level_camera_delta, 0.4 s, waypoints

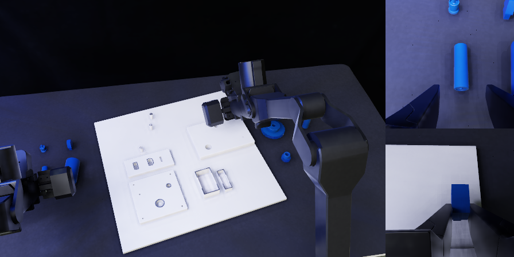R 94 692 673, -26 68 68, 94 0 35, 9. L -357 680 427, -17 69 70, 97 0 23, 33. Camera 734, -1 76 65, 100 1 0

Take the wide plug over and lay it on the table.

R481443463511481491495 L566442472509550533501
